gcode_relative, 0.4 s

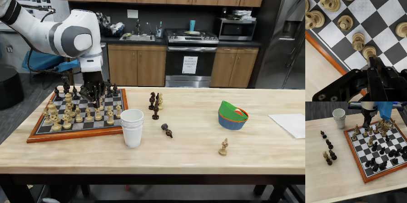R 530 -115 89, 0 0 -100, 96 -29 0, 8. Camera -66 -458 481, 85 16 -49, 20 -98 3

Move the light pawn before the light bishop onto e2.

G91 G1 X-0.1 Y-0.6 Z6.5 A0.0 B0.0 C0.0 S24.8
